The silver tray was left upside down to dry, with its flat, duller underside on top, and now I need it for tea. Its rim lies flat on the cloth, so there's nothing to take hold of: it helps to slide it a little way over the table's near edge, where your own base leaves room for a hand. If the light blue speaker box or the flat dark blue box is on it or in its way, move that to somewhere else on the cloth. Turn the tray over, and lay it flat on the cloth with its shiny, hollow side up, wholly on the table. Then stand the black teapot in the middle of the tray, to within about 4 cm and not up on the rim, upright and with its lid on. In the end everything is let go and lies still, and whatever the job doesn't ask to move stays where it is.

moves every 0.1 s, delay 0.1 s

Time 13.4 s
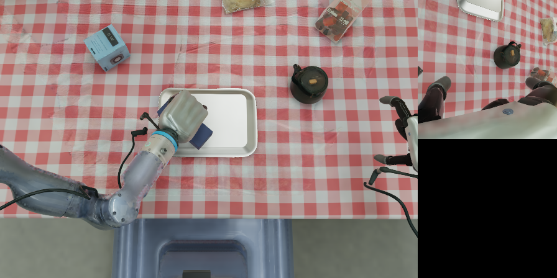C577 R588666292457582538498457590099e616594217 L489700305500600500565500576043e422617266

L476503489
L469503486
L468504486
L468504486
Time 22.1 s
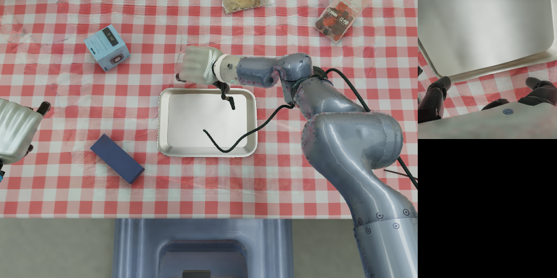C577 R502705331522597492409523534099e548604273 L415673295509598519542479589071e384584236

R505514486
R508505481
R511500478
R513499471499503501500
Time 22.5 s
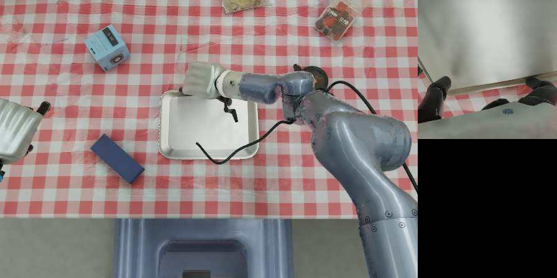C577 R505710324522597494408523532099e553605273 L415673295509598519542479589071e384584236

R514500468499503501500
R510500479497503501500
R511501480498503500500
R514500472
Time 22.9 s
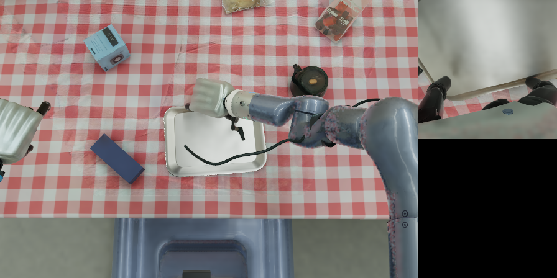C577 R508709313522597494408522533099e565601273 L415673295509598519542479589071e384584236

R511501476497503501500
R512502477496503501500
R515501471
R511502476498502500500
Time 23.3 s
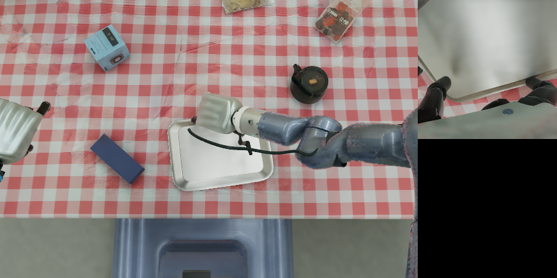C577 R513709302521598496408522532099e577602269 L415673295509598519542479589071e384584236

R512503476497503500500
R515502469
R512503475497503500500
R513503475497503500500
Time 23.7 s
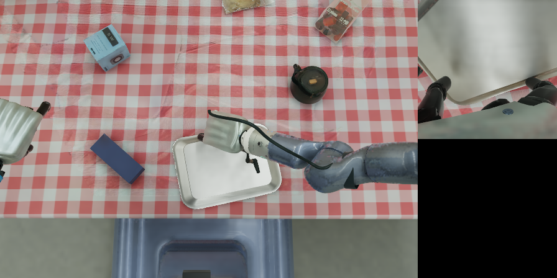C577 R516708293520598494408521534099e583602265 L415673295509598519542479589071e384584236

R516503468
R513503475
R513503475
R516503468
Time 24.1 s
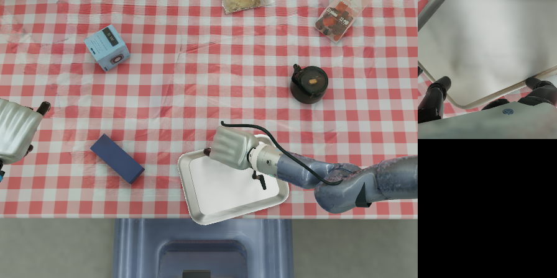C577 R520708285520598494408521534099e587602264 L415673295509598519542479589071e384584236

R513503474
R514503475
R516503468
R515503468
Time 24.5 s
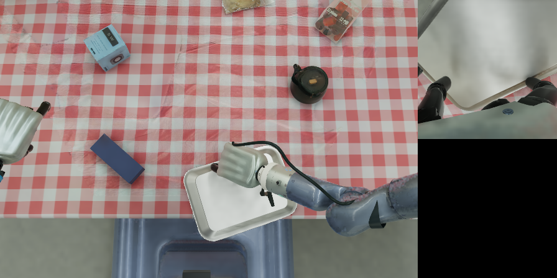C577 R525708273520598494408521534099e591602260 L415673295509598519542479589071e384584236

R513503474
R510503483
R507503488
R505499494
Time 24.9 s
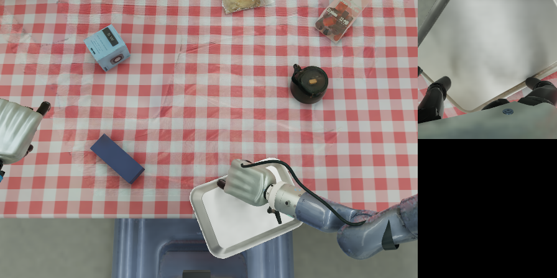C577 R527708266520598493408521534099e594603257 L415673295509598519542479589071e384584236

R504496496498501499500
R503492499495505501500
R501488501492509503500
R501488502490512505500
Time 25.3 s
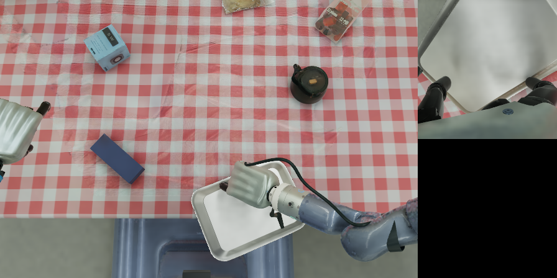C577 R528705265517597485411522539099e596600257 L415673295509598519542479589071e384584236

R501490500488513506500
R503489500488513506500
R502488500488513506500
R503490497489513505500
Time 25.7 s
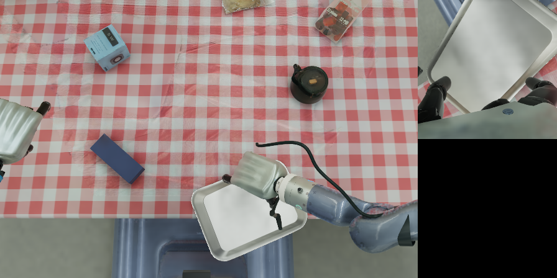C577 R528701264505594467417522551099e598596255 L415673295509598519542479589071e384584236

R504493494490513505500
R504497494492510504500
R504499497495505502500
R502499499498502501500
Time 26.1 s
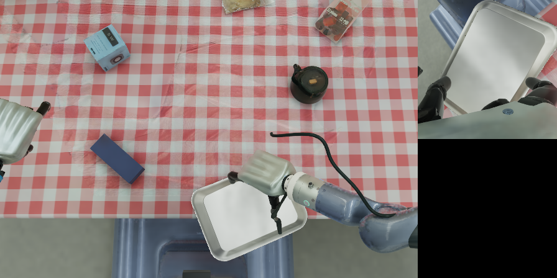C577 R529699262492589454424524560099e602594252 L415673295509598519542479589071e384584236

R503500501
hold
hold
R501500502
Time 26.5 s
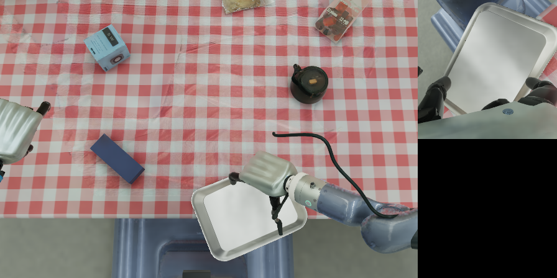C577 R529699262492588454424525561099e602594251 L415673295509598519542479589071e384584236

R501500502
hold
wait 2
R500500499499502501460
R501500497497504502460
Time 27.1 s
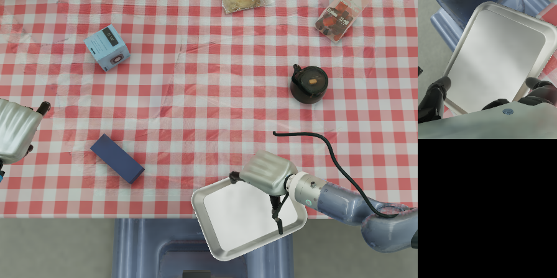C577 R530699262490588453425525562076e603594250 L415673295509598519542479589071e384584236

R502499493494508504476
R503499490491511505493
R504499488489513506500
R504499488489514506500
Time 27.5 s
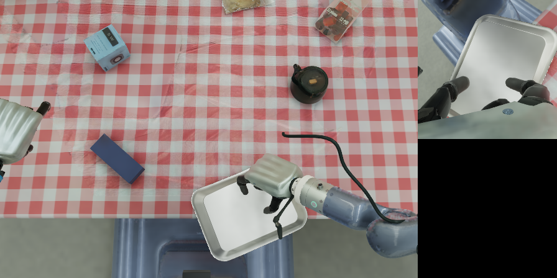C577 R530698258476580445433528569051e606595245 L415673295509598519542479589071e384584236

R505500488490514506500
R504499488489514507500
R505499488489514507500
R505499488490514507500
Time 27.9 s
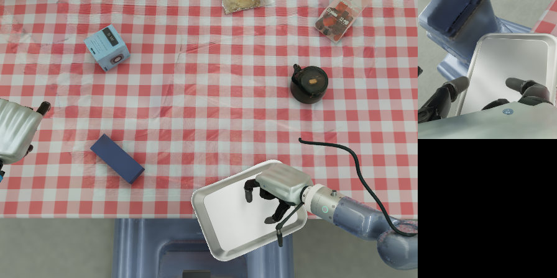C577 R532698254459569440445533576051e610596238 L415673295509598519542479589071e384584236

R505500487490514507500
R505500487490514507500
R504499487490514507500
R504499486490514507500
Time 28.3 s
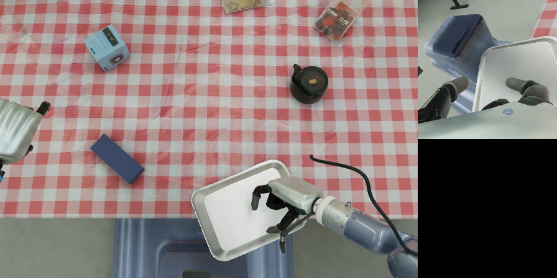C577 R533697249439553442458540581051e613598230 L415673295509598519542479589071e384584236

R504500487490515507500
R504500487490515507500
R503499486490515508500
R503499486491514508500
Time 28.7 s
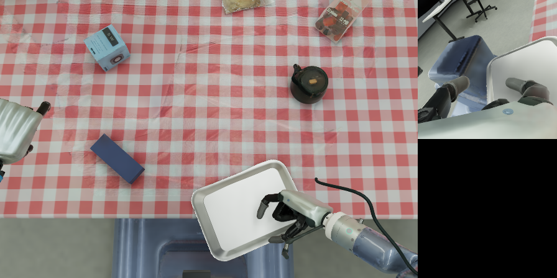C577 R535697244421537451472549582051e614599224 L415673295509598519542479589071e384584236

R503499486491514508500
R502499486491514508500
R502499486491515508500
R502499486490515508500
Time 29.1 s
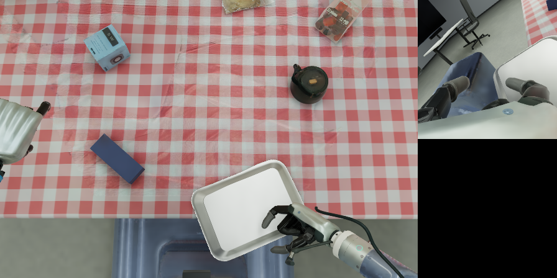C577 R537696239409521465483558580051e615600218 L415673295509598519542479589071e384584236

R503499486490515508500
R503499486491515509500
R502498486492515509500
R501498486492515508500
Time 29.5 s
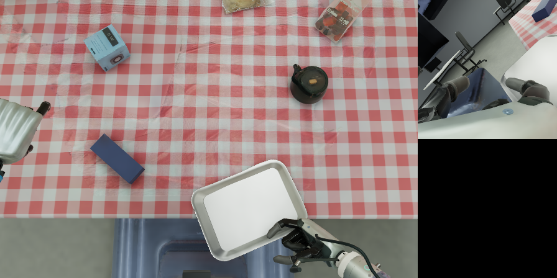C577 R539696234401506485493568573051e615603213 L415673295509598519542479589071e384584236

R501499487491515509500
R502500487491515509500
R501502489492515509500
R500503490492516509500
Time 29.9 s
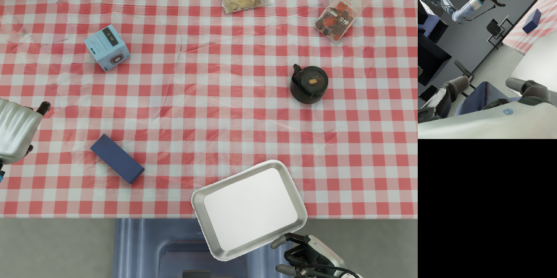C577 R540696228401491511500578563051e613607206 L415673295509598519542479589071e384584236

R499507493492515509500
R499510495492515510500
R498511497493515509500
R498512497492515509500
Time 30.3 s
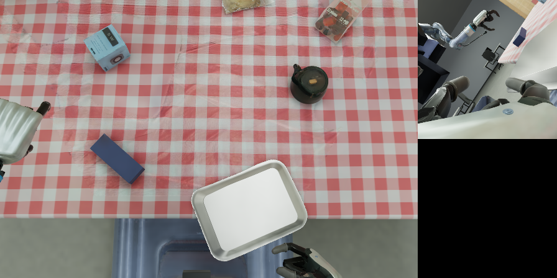C577 R541699226407482532503584554051e611613202 L415673295509598519542479589071e384584236

R499512498492516510500
R499513497493516509500
R497512498493516510500
R498512499492516510500
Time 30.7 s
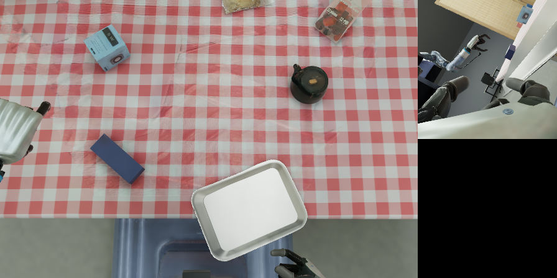C577 R541705226422475558502591542051e605621197 L415673295509598519542479589071e384584236

R498512501493515509500
R497512501493515509500
R497510501493515509500
R497509501494513508500
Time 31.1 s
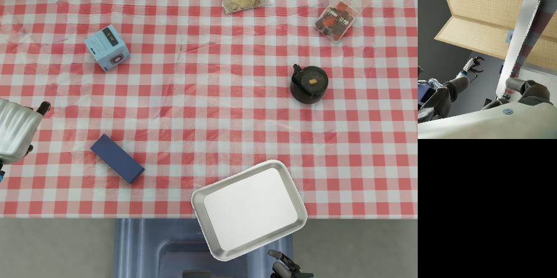C577 R541710226438473574498594533051e601626193 L415673295509598519542479589071e384584236

R498507501496510506500
R498506501497509506500
R498506500496510506500
R497506500496509506500
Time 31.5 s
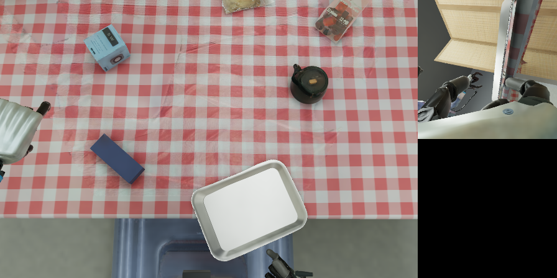C577 R540713227455473585493596527051e597630191 L415673295509598519542479589071e384584236

R498505500497507505500
R499504500498505503500
R499502500499503502500
hold
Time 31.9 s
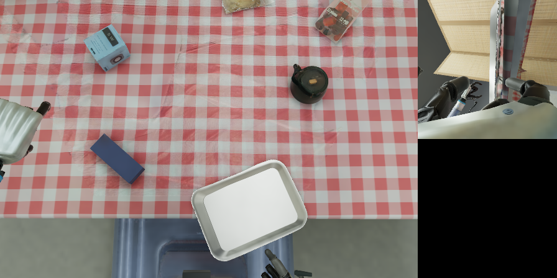C577 R540715227463474589491597524051e595631190 L415673295509598519542479589071e384584236

hold
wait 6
R498499504
R497499508
R493498516
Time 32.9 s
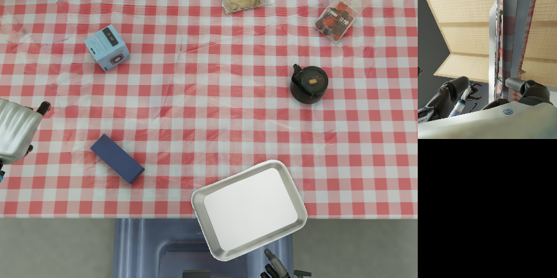C577 R540715227463475589491597524051e595631190 L415673295509598519542479589071e384584236

R490497523
R487496526
R500500500500500500500
R500500500500500500500
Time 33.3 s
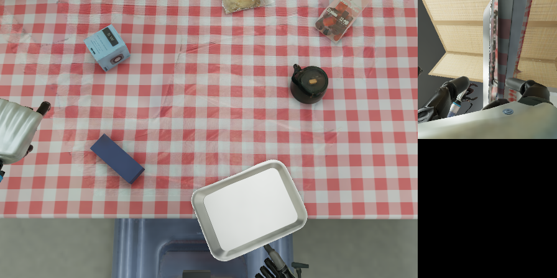C577 R540716231463476590493597523051e596631192 L415673295509598519542479589071e384584236

R494503498499497498500
R498499507
R498499502
R498499502
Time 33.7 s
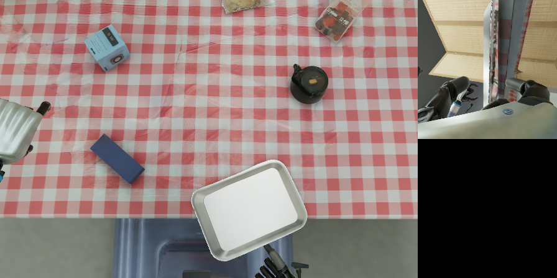C577 R540716230462477590493597522051e596631191 L415673295509598519542479589071e384584236

R501498501 L504501498500502501524
R504498500 L507503496500504501524
R513497498501499501500 L517507490498509502512
R520497495501499501500 L523511485497513504500
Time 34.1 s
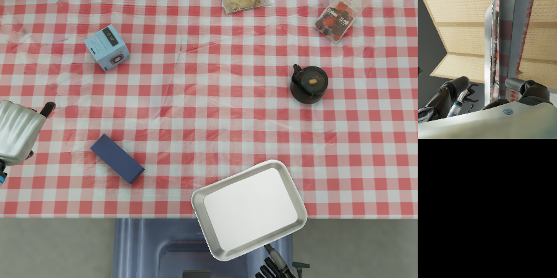C577 R541716230464476590491597523051e596631192 L418674294508598517548481586091e384585237

R522498494501499500500 L528513483497515505500
R518497495501499501500 L529513482497515505500
R514498497 L524510486498512503500
R510499498 L524510486498512503500
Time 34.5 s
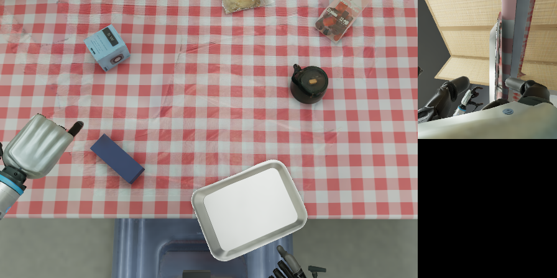C577 R549715229464474590490597524051e598629193 L429679287504599513565487575091e385586239

R507499498 L527512483497514505500
R506499498 L524511485497512503500
R504499499 L525510486497512503500
R502500499 L527512484497514505500
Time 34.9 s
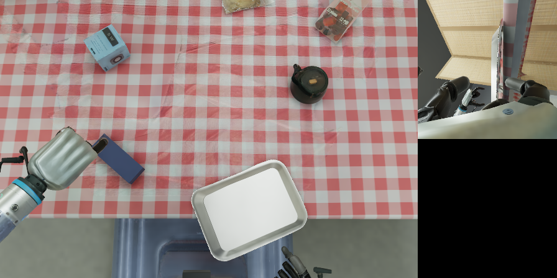C577 R551715228464474589490597524051e599629193 L437683282500600510576493564092e386588242

L524510485497512503500
L524510485497512503500
L527512483497515505500
L524510485497512503500
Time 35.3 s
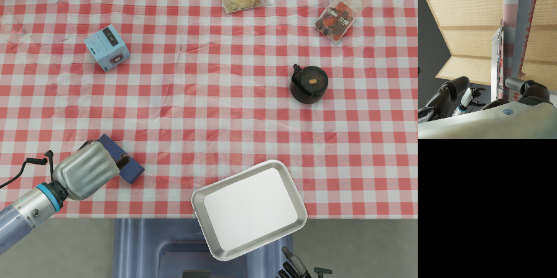C577 R551715228463474589490597524051e599629193 L447687276495600507587501549092e389589247

L524510485497512503500
L527512483497514505500
L524510485497512503500
L525509485497512503500
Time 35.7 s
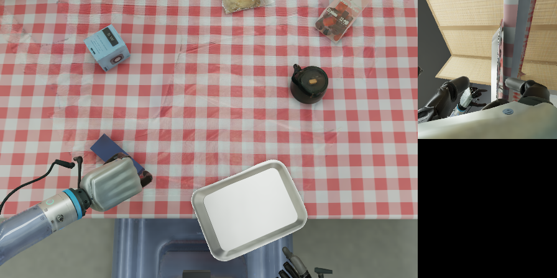C577 R551715228463474589490597524051e599629193 L458692269490599504595508530092e394592253

L527511484498514504500
L525509485497512503500
L524510485497512504500
L525510485497513504500
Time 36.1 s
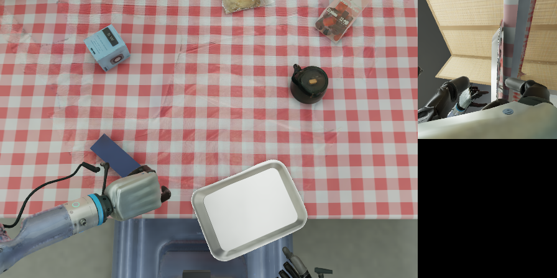C577 R551715228463474589490597524051e599629193 L467696264484599504598516512092e400594259

L525508484497512503500
L514505492499507501500
L512504492498505501500
L511505493499506502500
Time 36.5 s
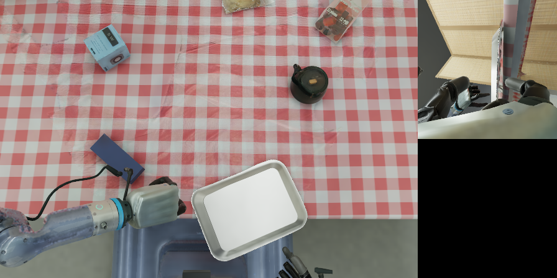C577 R551715228463474589490597524051e599629193 L474699260481598503598518501092e406596264

L513504493499506501500
L510504494499505501500
L507503496499504501500
L506503496499503501500
